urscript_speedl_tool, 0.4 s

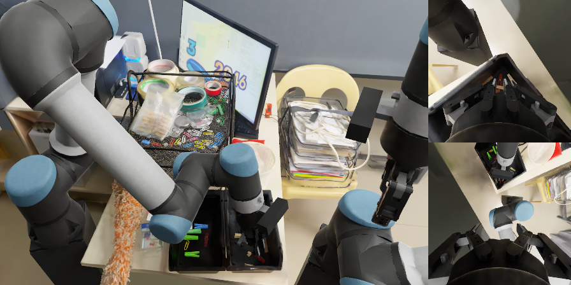R 271 384 294, 8 100 -1, 50 -3 87, 85. L 125 737 405, 23 96 -18, -62 0 -79, 18. Camera 794, 1 68 73, 100 -2 0

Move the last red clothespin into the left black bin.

speedl(in_tool([0.000, 0.000, 0.000, 0.00, 0.00, 0.00]), a=5) # right
rq_move(0) # right
speedl(in_tool([-0.001, 0.001, 0.030, 0.00, 0.00, -0.02]), a=5) # left
rq_move(186) # left
